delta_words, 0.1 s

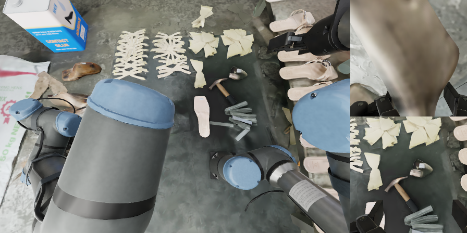R 321 341 284, 3 89 46, 100 0 -6, 88. L -488 654 -27, -4 88 -48, 78 33 54, 64. Camera 751, -2 97 23, 100 2 0

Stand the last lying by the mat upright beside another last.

L left 14 up 40 away 53 tipaway 6 cw 18 tipright 5 close 41
